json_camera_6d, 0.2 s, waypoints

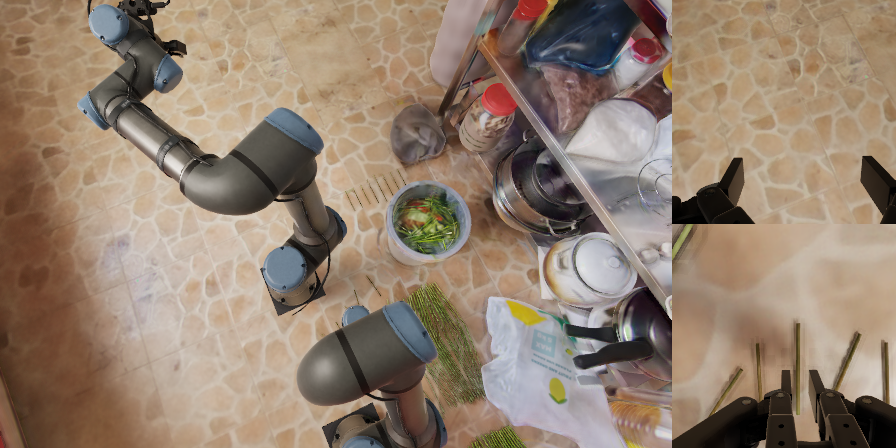R 54 342 1331, 0 30 95, -65 73 -23, 16. L -483 -478 1113, -4 -21 98, 100 -8 2, 87. Camera 1406, 0 -30 -95
{"right": {"position": [0.054, 0.342, 1.331], "rotation": [0.763, 0.617, -0.193, -0.646, 0.728, -0.230], "gripper": 0.016}, "left": {"position": [-0.483, -0.478, 1.113], "rotation": [-0.072, -0.974, -0.214, 0.997, -0.079, 0.022], "gripper": 0.087}}

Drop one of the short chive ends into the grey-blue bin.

{"right": {"position": [0.054, 0.346, 1.342], "rotation": [0.767, 0.613, -0.189, -0.641, 0.732, -0.229], "gripper": 0.016}, "left": {"position": [-0.483, -0.478, 1.113], "rotation": [-0.073, -0.974, -0.215, 0.997, -0.080, 0.022], "gripper": 0.087}}
